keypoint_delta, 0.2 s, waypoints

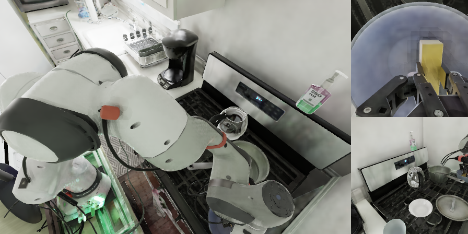R 217 716 83, 1 100 0, 97 -1 24, 27. Camera 793, 0 78 62, 100 0 0

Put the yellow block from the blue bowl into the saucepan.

R505422516523499506470500493
